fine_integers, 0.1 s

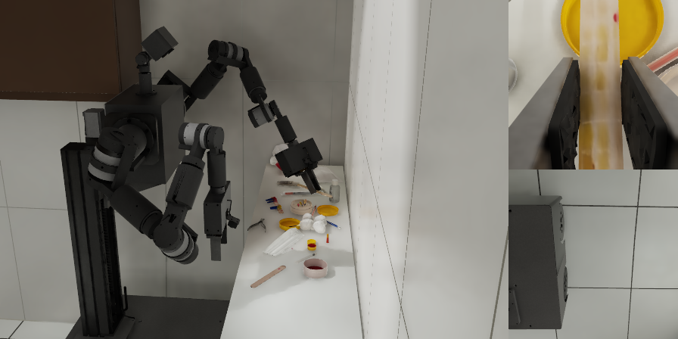R 292 -414 79, 1 0 -100, -1 -100 0, 86. L 538 61 65, 47 -30 -83, -62 -78 -7, 15. Camera 526 -1776 800, -10 93 -34, 99 10 0
29154,-41379,7852,31408,-103,111,8600,53847,6070,6529,27212,-9794,8544,1535

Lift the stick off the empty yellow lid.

29154,-41370,7852,31403,-105,140,8600,53221,6943,6382,27811,-8833,8586,1013
